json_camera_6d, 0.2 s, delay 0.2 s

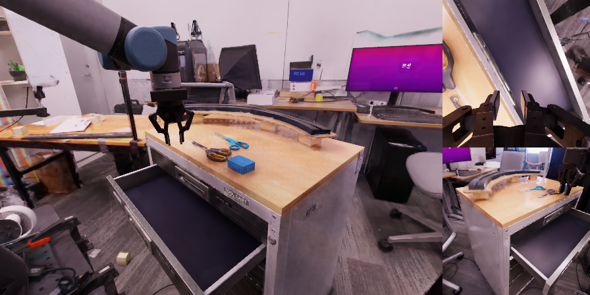R -144 -28 677, 3 92 39, -97 12 -20, 29. Camera 294, -3 -92 -39
{"arm": {"position": [-0.144, -0.028, 0.677], "rotation": [0.232, 0.373, -0.898, -0.972, 0.120, -0.202], "gripper": 0.029}}

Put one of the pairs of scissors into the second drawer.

{"arm": {"position": [-0.059, -0.053, 0.712], "rotation": [0.644, 0.282, -0.711, -0.764, 0.272, -0.585], "gripper": 0.022}}
